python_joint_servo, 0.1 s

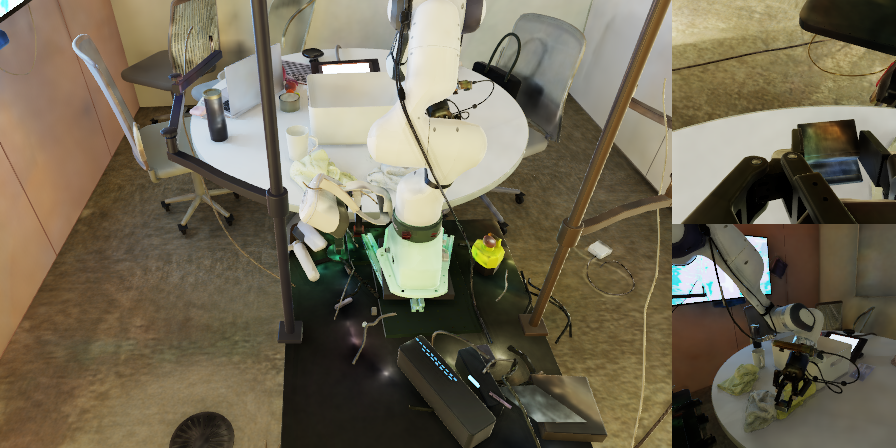R joints -7 35 -2 -103 -21 96 -21, 442 -167 115, -68 -28 -68, -38 92 0, 45. Camera -951 201 955, 76 0 -64, 0 -100 0
arm.servo_j([-0.126, 0.616, -0.030, -1.794, -0.367, 1.677, -0.375])
arm.gripper.move(0.045)

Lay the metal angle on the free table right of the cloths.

arm.servo_j([-0.188, 0.878, -0.079, -1.458, -0.396, 1.611, -0.488])
arm.gripper.move(0.005)
